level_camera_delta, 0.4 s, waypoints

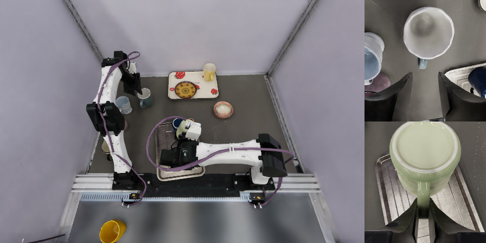R -13 687 276, 3 51 86, 96 23 -17, 14. L -280 684 572, 15 93 33, 99 -16 0, 39. Camera 852, -3 88 48, 100 4 0

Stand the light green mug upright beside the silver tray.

R502467523507495546486 L566472459505500450501
